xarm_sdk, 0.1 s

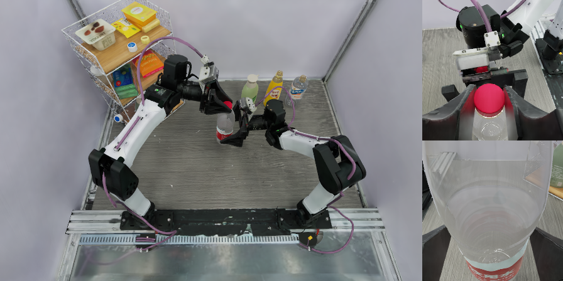R 287 6 221, -6 100 -1, 100 6 -3, 87. L 290 -7 372, -11 -98 -14, -99 11 0, 31. Camera -180 43 959, 50 1 -87, 0 -100 -1
right.set_servo_cartesian([286.5, 6.3, 221.3, -99.8, -88.2, 13.4])
right.set_gripper_position(849)
left.set_servo_cartesian([290.1, -7.3, 371.5, 179.3, -82.1, -95.4])
left.set_gripper_position(299)

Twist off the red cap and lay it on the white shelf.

right.set_servo_cartesian([287.0, 2.3, 232.1, -127.7, -89.2, 42.0])
right.set_gripper_position(850)
left.set_servo_cartesian([290.1, -7.3, 371.6, 178.8, -82.0, -95.0])
left.set_gripper_position(0)
